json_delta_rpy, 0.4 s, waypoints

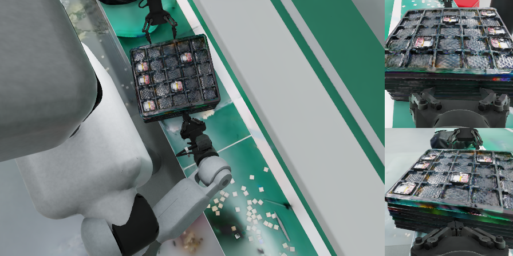R 237 43 72, 3 81 -59, 100 -4 -1, 0. L 290 323 73, -19 -69 -70, -97 26 1, 89. Camera 151 -199 1144, 8 16 -98, 89 -45 0

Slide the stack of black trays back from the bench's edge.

{"right": {"position": {"x": 27.3, "y": 7.1, "z": 11.5}, "rotation": {"roll": 1.1, "pitch": -0.6, "yaw": -1.3}}, "left": {"position": {"x": 0.9, "y": -11.5, "z": 7.3}, "rotation": {"roll": -1.8, "pitch": 0.0, "yaw": 4.9}, "grip": 1.00}}
